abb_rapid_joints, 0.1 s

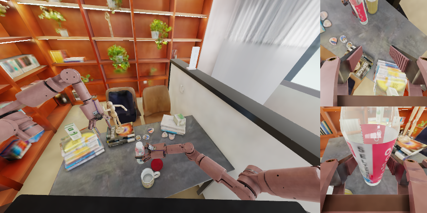R joints -69 103 72 -53 75 45 -92, 409 131 134, 11 90 -43, 99 -13 -1, 54. L joints -139 -58 124 -92 -78 105 69, 461 328 289, -19 -26 -95, -82 57 1, 62. Torso joints 189. Base. Camera 60 4 789, 80 -1 -61, 1 -100 3
T_ROB_R: MoveAbsJ [-69.1,102.9,72.2,-52.6,75.0,45.5,-91.5], vmax, fine, tool0;
T_ROB_R: g_MoveTo 54.5;
T_ROB_L: MoveAbsJ [-139.0,-57.8,123.8,-92.0,-78.1,104.8,69.4], vmax, fine, tool0;
T_ROB_L: g_MoveTo 61.8;
Set_torso [189.0];
Set_base [0.0,0.0,0.0];

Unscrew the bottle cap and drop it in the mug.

T_ROB_R: MoveAbsJ [-66.5,102.3,75.7,-46.1,78.5,46.6,-97.6], vmax, fine, tool0;
T_ROB_R: g_MoveTo 14.3;
T_ROB_L: MoveAbsJ [-145.6,-67.7,131.8,-90.9,-72.9,107.0,71.1], vmax, fine, tool0;
T_ROB_L: g_MoveTo 62.1;
